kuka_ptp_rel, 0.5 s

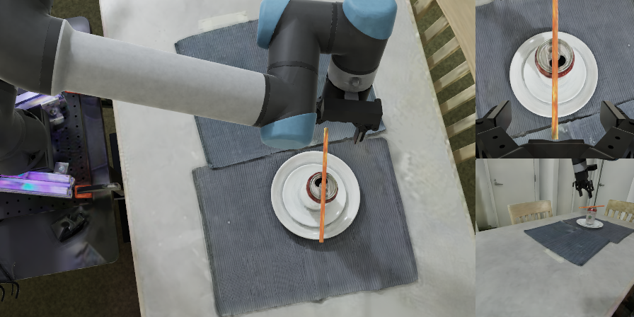R joints -196 -61 80 -109 -114 89, 657 -155 216, -11 -39 -91, -97 26 1, 85. Camera 439 -363 1132, 4 21 -98, 98 -18 0

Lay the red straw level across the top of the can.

PTP_REL {A1 0.00, A2 -0.01, A3 0.11, A4 -0.11, A5 0.00, A6 0.00}
GRIP(85.0)
